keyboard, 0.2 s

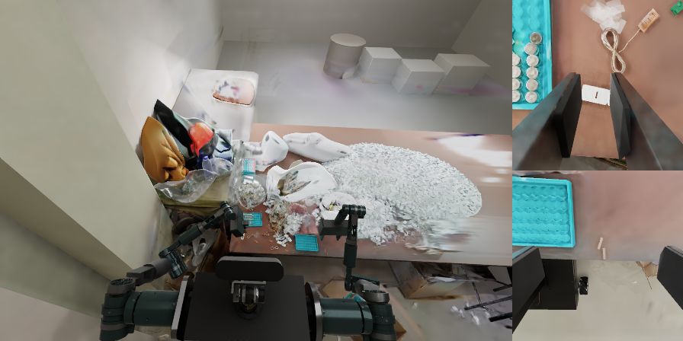R 430 1155 529, 2 100 -2, 100 -2 0, 80. L -37 1226 605, 34 94 1, 5 -1 -100, 19. Camera 1278, 2 75 66, 100 -3 0

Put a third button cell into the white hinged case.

L> d10 r1 w20 q11 x1
